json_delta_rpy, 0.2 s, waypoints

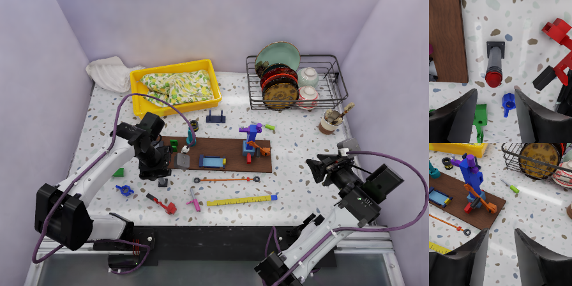R 191 -295 245, 88 41 -22, 43 -90 1, 32. L 204 205 119, 2 -25 -97, -100 -3 -1, 48. Camera -159 8 966, 49 -1 -87, 0 -100 1

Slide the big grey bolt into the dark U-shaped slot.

{"right": {"position": {"x": 0.0, "y": 0.1, "z": -0.2}, "grip": 0.39}, "left": {"position": {"x": 0.6, "y": -0.9, "z": -2.5}, "rotation": {"roll": -0.2, "pitch": 0.1, "yaw": 0.0}, "grip": 0.57}}
